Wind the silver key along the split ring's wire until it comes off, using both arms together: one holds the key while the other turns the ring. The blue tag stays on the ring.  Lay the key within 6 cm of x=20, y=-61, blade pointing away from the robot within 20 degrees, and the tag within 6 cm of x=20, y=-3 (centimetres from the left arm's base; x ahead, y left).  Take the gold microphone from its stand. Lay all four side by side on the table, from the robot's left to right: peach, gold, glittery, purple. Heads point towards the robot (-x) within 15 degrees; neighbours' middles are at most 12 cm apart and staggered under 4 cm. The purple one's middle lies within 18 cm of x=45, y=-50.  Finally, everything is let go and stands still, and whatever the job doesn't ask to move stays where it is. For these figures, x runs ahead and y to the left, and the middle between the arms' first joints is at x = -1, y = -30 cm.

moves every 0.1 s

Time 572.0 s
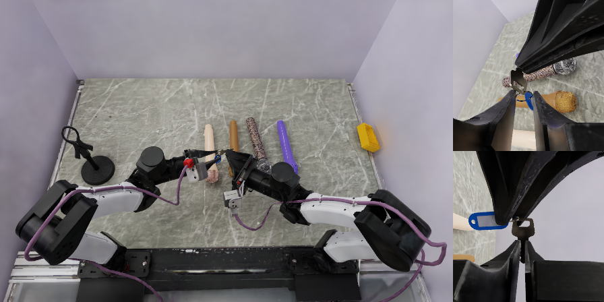C559 R501693358412508547495401509006 L498696359594501534527556421019

L499500501482500494490
L499499502472500490490
L498498503461500486490
R500498501 L499497504453501483490
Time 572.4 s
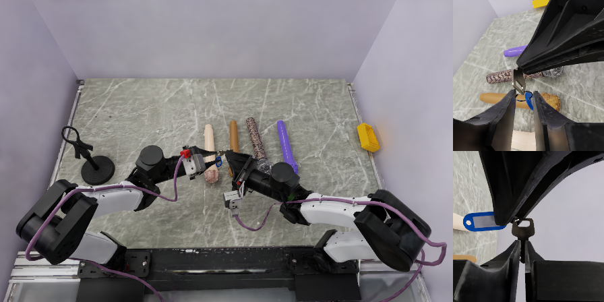C559 R501694358412509546495401510006 L498696359594501534531539413019

R500497502 L499496505451501483490
R500497502 L500497504451501483490
R500497501 L500497503456500485490
R499497501 L500497503462500487490
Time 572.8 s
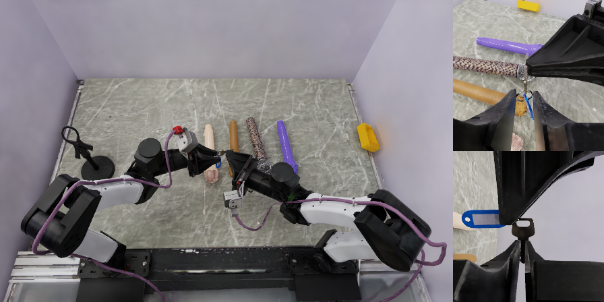C559 R501694358412509547495401510006 L497696359594501533533489406019

R499497500 L500497502471500490490
R499496501 L500496503478500493490
R499496501 L500496503486500495490
R499496501 L500496503492501497490
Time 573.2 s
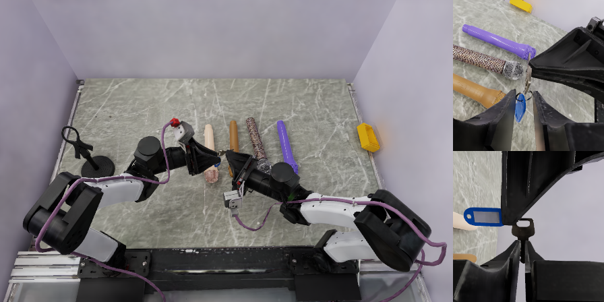C559 R501694358412509547495401510006 L497696359594502534533469411019

R499496500 L500496503495501498490
R499497501 L500496503497501499490
R499497501 L500496503498501499519
R499497501 L500497503499501500519
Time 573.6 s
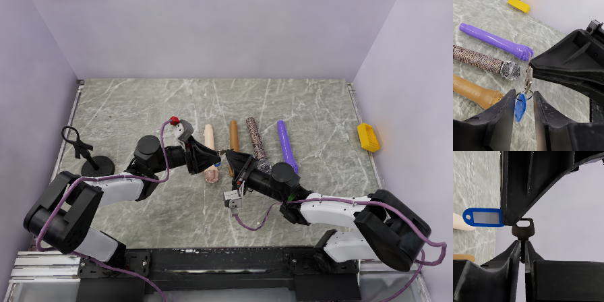C559 R501693358412508547495401509006 L497695359594501533532466412021

L500498503499500500516
R499504500 L500496501
R500507500 L501494501
R500507500 L500494500
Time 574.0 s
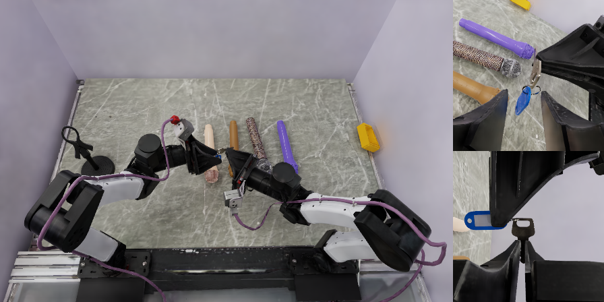C559 R501691358412505547498400507006 L497696360594503533532464413037

R500507500 L500495500
R499507500 L501495500506500501500
R499506500 L501496499510500502500
R499505500 L502496498521500506500
R500502500 L502496498531500510500
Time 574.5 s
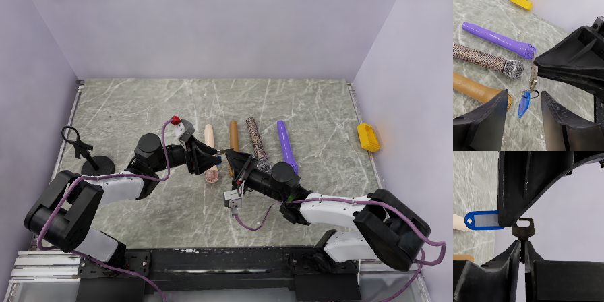C559 R501693358412508547496400509006 L497696360594503533532471410037

L502496497542499514500
L502497495549499516500
R499497500 L499502496551498518500
R499497500 L497507498550497518500
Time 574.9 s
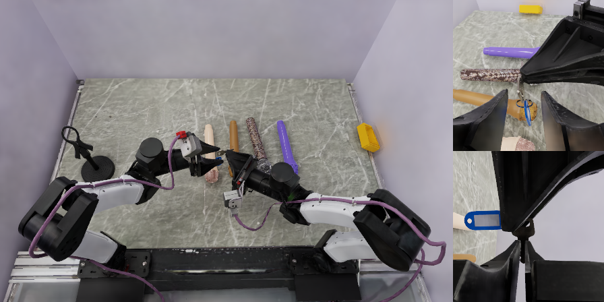C559 R501694358412509547495401509006 L499694359595501531531515406037

R500497500 L496507500544497516500
R500497500 L496505500539497514500
R500498500 L497501500531497510500
R500498500 L497499499524498507500
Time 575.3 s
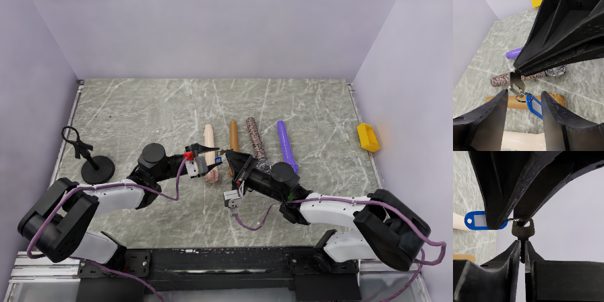C559 R501694358412509547495401509006 L499696359595503531526548416037

R500498500 L497498498517498504500
R500498500 L497499498511498503500
R500498500 L497500497507498501500
R500498500 L498500496505498501500
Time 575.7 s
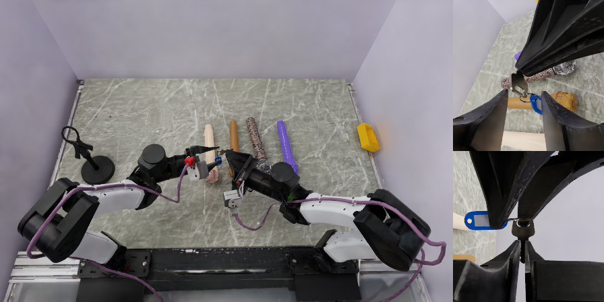C559 R501694358412509547495401509006 L498696360595502532525556421037

R500498500 L498500496504498500500
R499498499 L498500495503498500500
R499498499 L498500496
R500498500 L499499499
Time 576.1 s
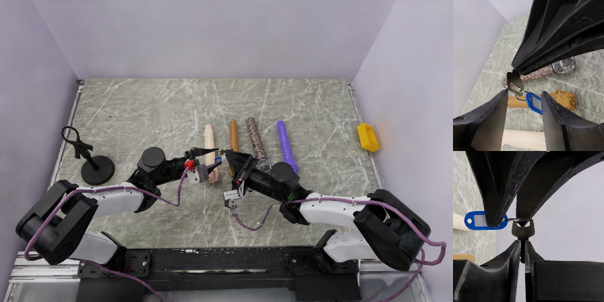C559 R501694358412509547495401509006 L498696359594502533526558422037

R500498500
hold
hold
L500502499
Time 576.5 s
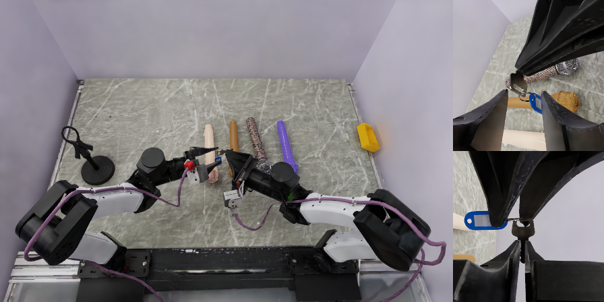C559 R501694358412508547495401509006 L498695359594501534527558424037

L500502499
L500502499
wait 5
L500501500500501501471
L500501500500500501471
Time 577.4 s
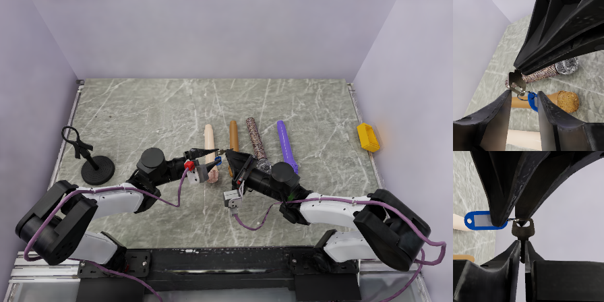C559 R501693358412508547495400509006 L498696359594501534527558424024

L500501500500500501480
L500501501500500501490
L500501500500500500490
L500501500500500500490
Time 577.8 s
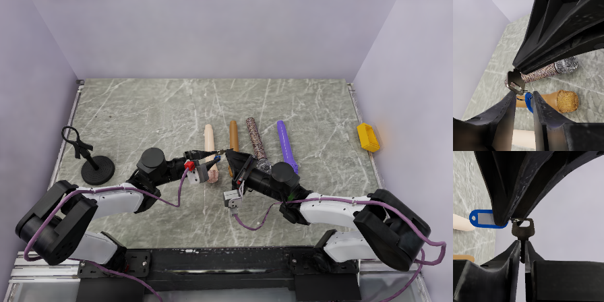C559 R501693358412508547495400509006 L498696359594501534527558423019

L500500501496500499490
L500500501491500497490
L499499501480500493490
L498498502469500489490
L497497504457500485490
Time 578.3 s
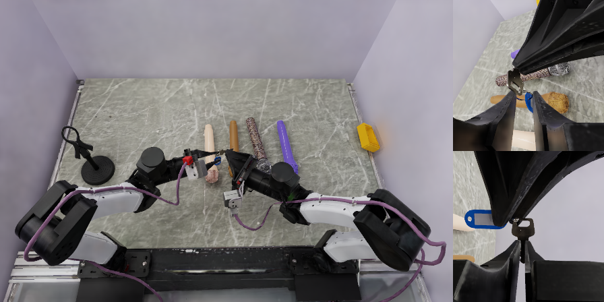C559 R501693358412508547495401509006 L498696358594501534529549418019

L497497505450501482490
L498498505446501480490
L499498504444501479490
L500500505443501480490
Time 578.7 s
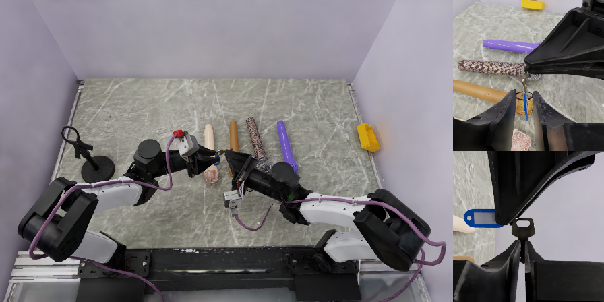C559 R500693358412508546496400509006 L497696359594502534534503406019

L499497505443500479490
L499497506444500480490
L501496504446501479490
L503493502453501480490
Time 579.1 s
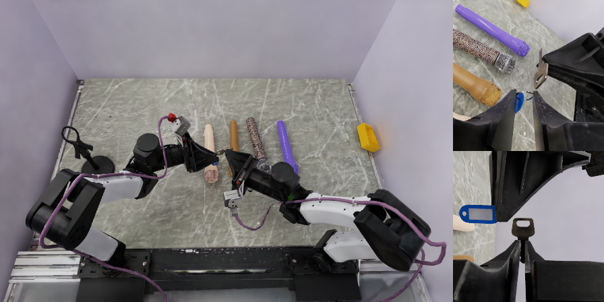C559 R501693358412508547496400509006 L496698360593505535532444424019

L503491502459501482490
L501488502470501485490
L499486502479501488490
L498487502488501491490
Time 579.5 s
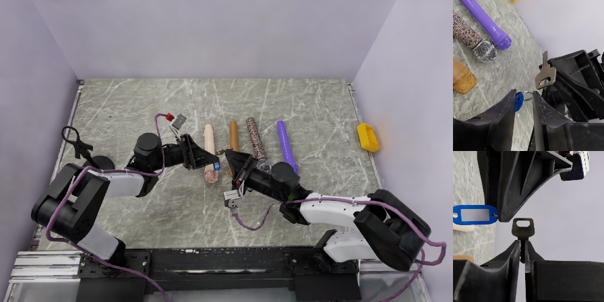C559 R501693358412508547496400509006 L496698360594505535525419446019

L497488501495501494490
L497490501498502495490
L498491502500501496490
L498492502501501497490
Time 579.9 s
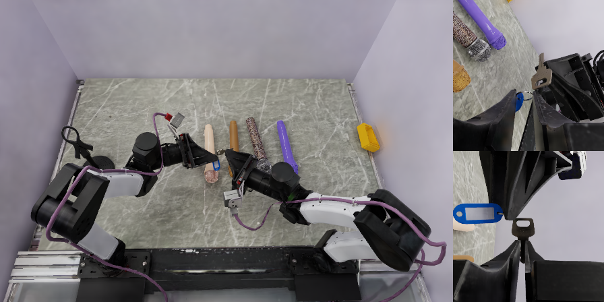C559 R501693358412508547496400509006 L496697360594504535522416450019

L499493502502501498490
L499494502502501498490
L499494502502501498490
L499494502
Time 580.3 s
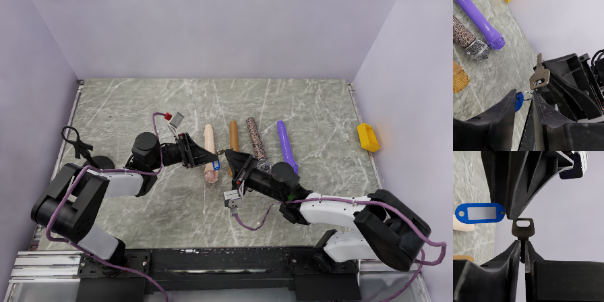C559 R501693358412508547496400509006 L495696360594503534521416449019

L500495502
L500497502
L500499502
L501499502
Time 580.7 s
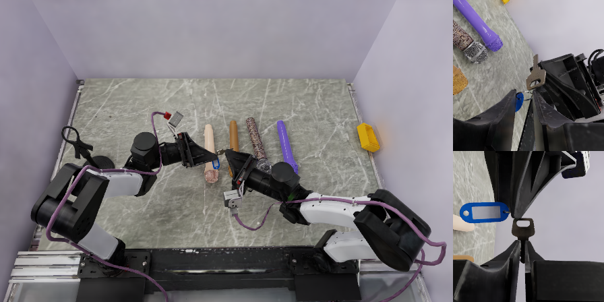C559 R501693358412508547496400509006 L495695360594502534520417448019

hold
hold
hold
hold
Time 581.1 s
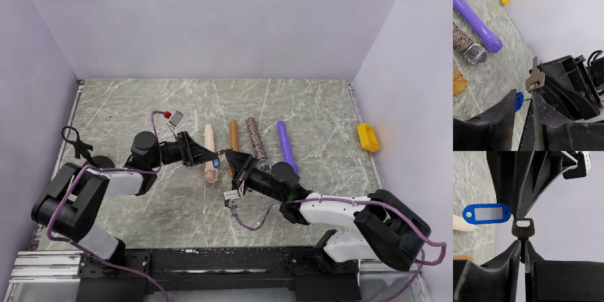C559 R501693358412508547496400509006 L495695360594501534520417448019

hold
R507501502 L494502498
R513501504 L487502496
R526506504496502494495 L475506490500498503490
R537513502491504488495 L465510483501497506490
R540526495483506478495 L464516476503496513490
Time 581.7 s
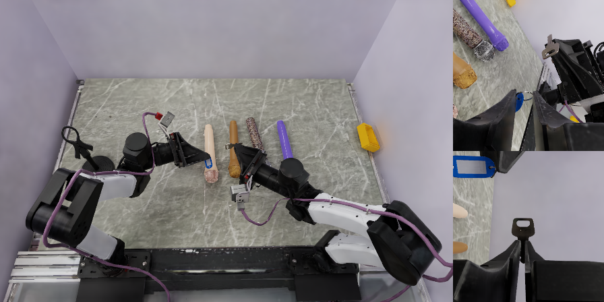C559 R509689361415508552495400508006 L488695360593503538524417449019

R538540490476508469495 L468521475506495519490
R536552489470509462495 L473533475506495528490
R540557490467511457495 L474547476504495535490
R546562488467511454495 L472558477503496543490
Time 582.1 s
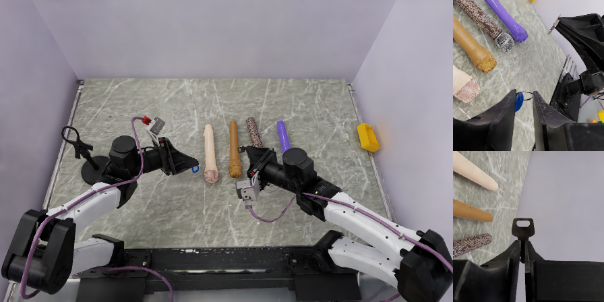C559 R517692360426539554472408528006 L480697355588517544542431441019

R550561485467510453495 L470562477503498549490
R554560482467508450495 L470559477504503552490
R557557480466507449495 L467554477505507554490
R559552478467504448495 L465552476505512554490
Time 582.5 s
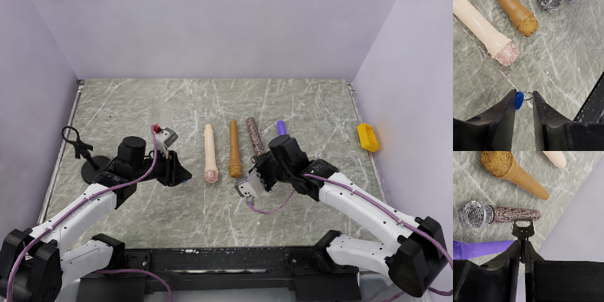C559 R527704359454577544443437553006 L475709350575549545565459437019

R561547476467502449495 L463549476504515554490
R562542475467499450495 L461547477503517549490
R563536474467497450495 L458545479502517545490
R562531473467495451495 L453542481501513533490
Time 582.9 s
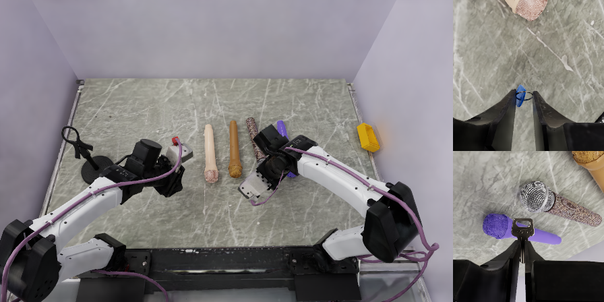C559 R538714357488597523428476565006 L468719346557573538567487427019

R562527472466493452495 L453536484501510523490
R559522472466491455495 L452531486501506514490
R558517473466490458495 L450530484499504510490
R556513474464488460495 L453522483499504506490
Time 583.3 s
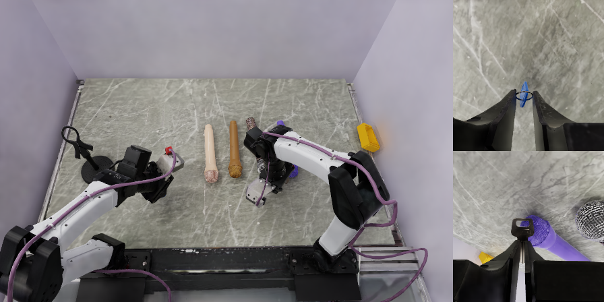C559 R552724354529595495424526560006 L453727344544581539566501425019

R556510475463487460495 L459516482498506503490
R553508476462486462495 L462514479497508502490
R551506476463486465495 L465515477496509501490
R542505478468488472495 L467516474495509500490
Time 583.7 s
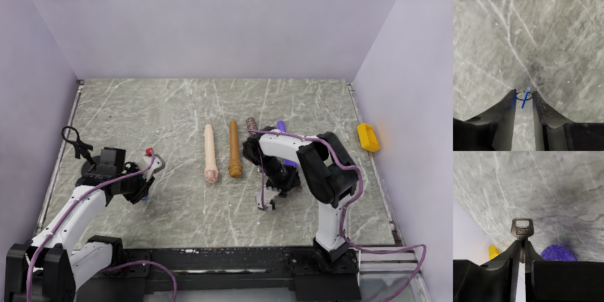C559 R563732351557578476433562541006 L438729345540582541567504426019

R534506481474491478495 L469517473495510499490
R525506484480493484495 L477517474495510498490
R520506484483495487495 L484518475495510498490
R518505484486497490495 L491519476494510497490
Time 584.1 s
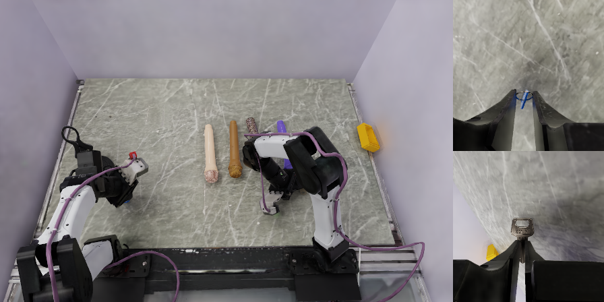C559 R566736351566570472437571531006 L427731343539582541567505426019

R516504484487497491495 L494520477495509496490
R515503484487498493495 L496519478495508496490
R514503483487499493495 L495521476493506498490
R513503483488500494495 L501521473490505498490
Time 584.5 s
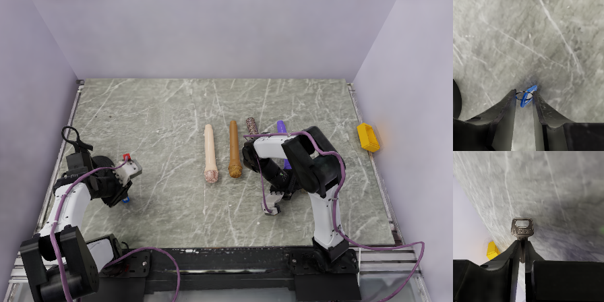C559 R567737351568568473439573530006 L423732345543579544563509423019

R512503482488500495495 L504520472489504499490
R512503482488500495495 L506520470488503499490
R512503482488500495495 L506520469487502499490
R510502484489501496495 L506519469487502499490
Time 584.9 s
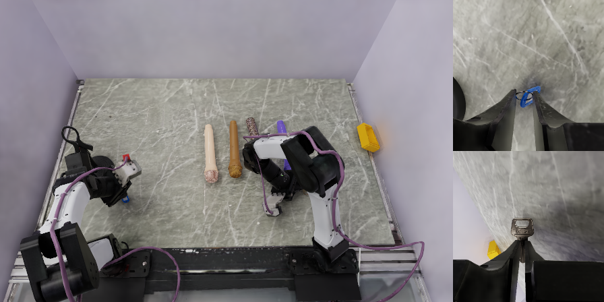C559 R568737351570566473440575528006 L423732345544578544561510422019

R508502485490501497495 L506519469487501499490
R507502486490501497495 L506519469487501498490
R506502486491501498495 L506519469486500498490
R503501489493502499495 L506519469486500498490
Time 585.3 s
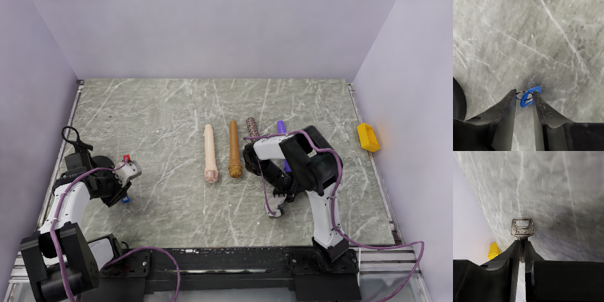C559 R570737349572562470442578523006 L423732345544578544560511421019

R501501492496502500495 L506519469486500498490
R500501494497502500495 L506519469486500498490
R499501495 L506519469486500498490
R499501496 L506519469486500498490
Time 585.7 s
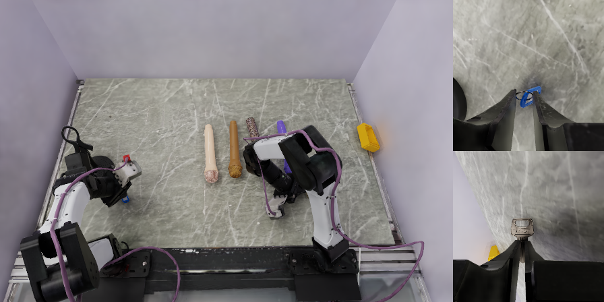C559 R571737347573561468443579521006 L423732345544578544560511421019

R499501498 L506518469486500498490
R499500499 L506518469486499498490
R499500499 L506518469486499498490
R499500499500501501514 L506519469486499498516
R498500499500501501513 L507519469486499498516
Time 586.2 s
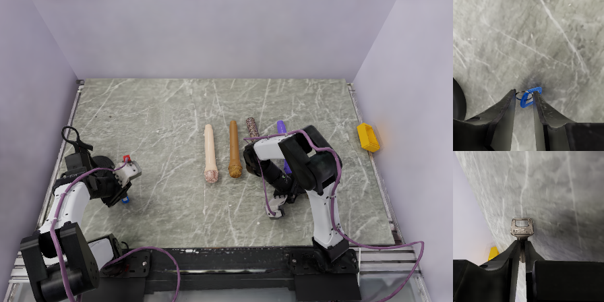C559 R570738347571561466442579522012 L423734343544579542560508421026

R499500499500501501511 L506518469486499498514
R501495502 L505507483492500498500
R503493504501497497500 L502497499
R503493504501497497500 L501495505
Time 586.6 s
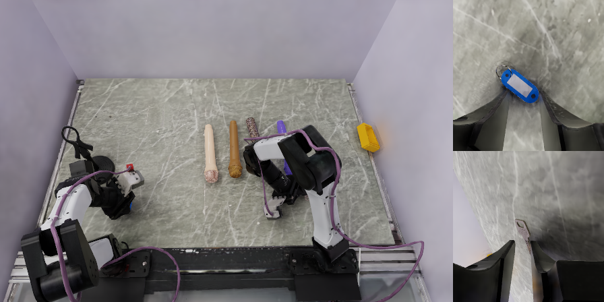C559 R569739346569563464441577523018 L425738335545584532561497421033

R503493504501497497500 L500495507503500500500
R501487504501498497500 L498489507504500500500
R499482504 L497482507504500500500
R495473505501502501500 L494469506503500500500
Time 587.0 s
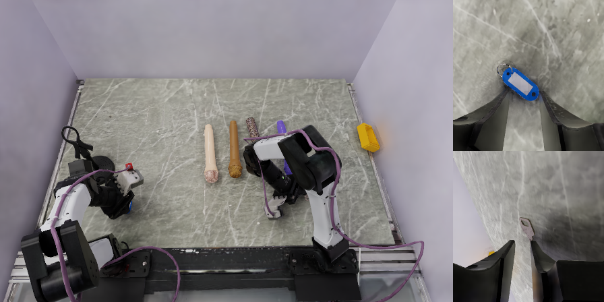C559 R570738346571561464442579521018 L424736336544584532562498421033

R491465508503505504500 L492458505503501500500
R493463509507516511500 L492448502
R497464506509527517500 L494444497
R503469503510536523500 L498448493500503497500
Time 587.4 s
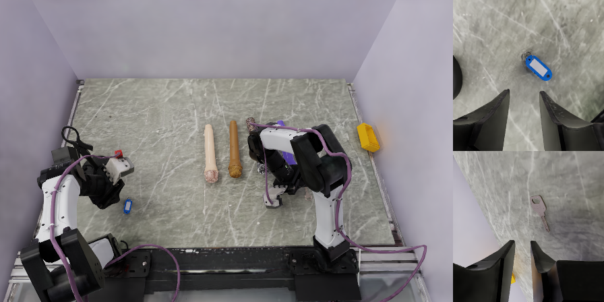C559 R569730350559570460439571534018 L419721339542584536563502422033

R503473501511540526500 L501453491499503497500
R500476501513540529500 L505466490498503496500
R497477503515539531500 L507475492499503496500
R494477505518538532500 L508487494499502496500
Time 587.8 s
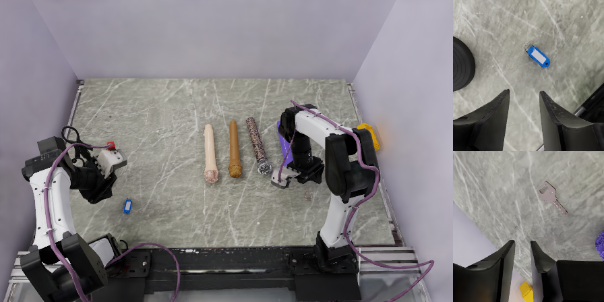C559 R575723350522585452444551565018 L418711337542584535562502421033

R492477510521538533500 L507493497500502496500
R490479513523535531500 L506495500501502496500
R490482516524532530500 L505494502502502497500
R489487515522526526500 L504494503503501497500
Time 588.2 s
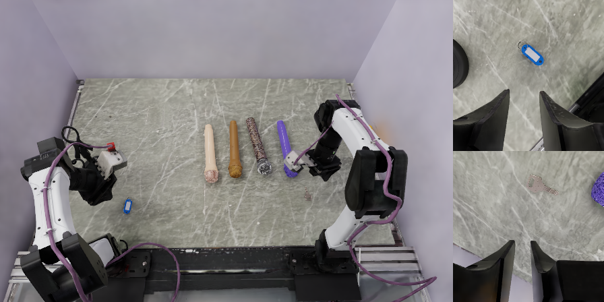C559 R577716350485594468462524589018 L418710336543584532561499421033

R489490515521522523500 L504494504503501497500
R488492516517516518500 L503495504503501498500
R488493516515511514500 L503497503
R488495516511507510500 L502498502
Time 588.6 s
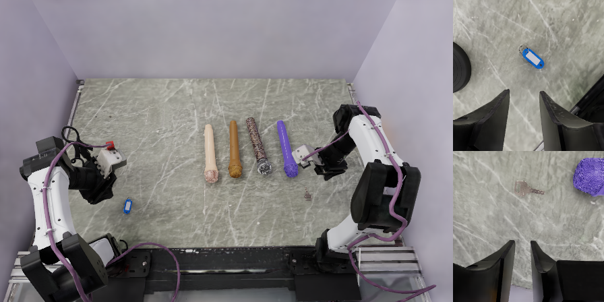C559 R577714351470594482473509596018 L419709337545583534561500421033

R489497514509505507500
R491497513508504506500
R492497512507504505500
R492496512507504505500
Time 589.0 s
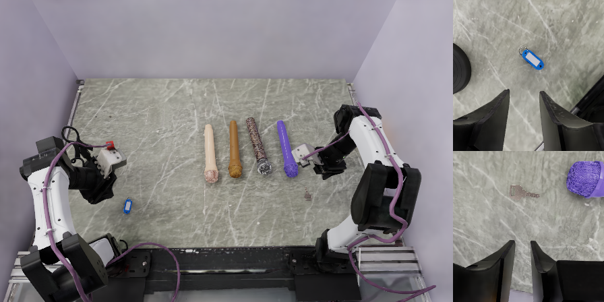C559 R575714352467593485474506596018 L419709337545582534561500421033

R494496510506503504500
R496497507504502503500
R498499504
hold
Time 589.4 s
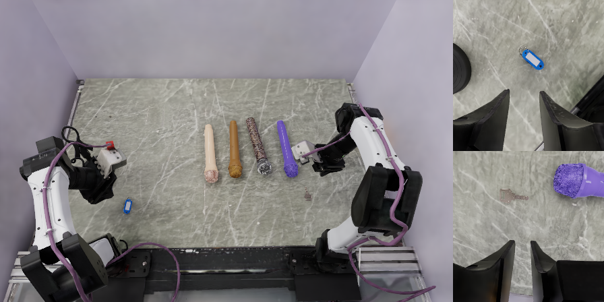C559 R574714354463593490476501597018 L419709337545582534561500421033

hold
hold
hold
hold
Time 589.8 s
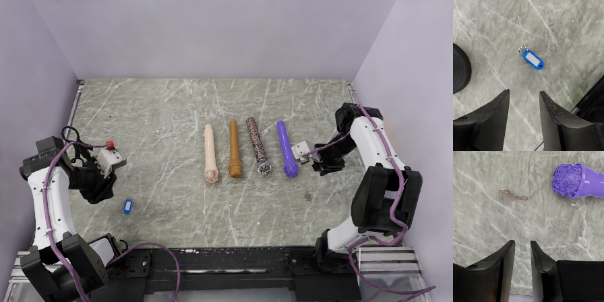C559 R574714354463592491476500597018 L419709337545582534561500421033

hold
hold
hold
hold
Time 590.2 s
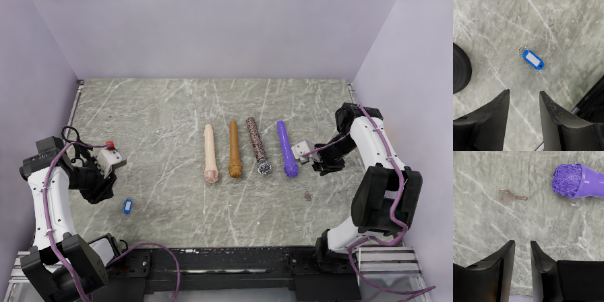C559 R574714354463592491476500597018 L419709337545582534561500421033

hold
hold
hold
hold
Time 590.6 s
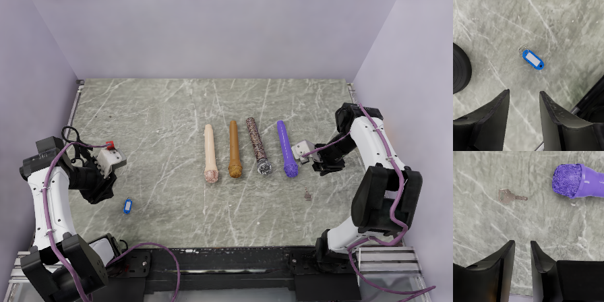C559 R574714354463592491476500597018 L419709337545582534561500421033

done
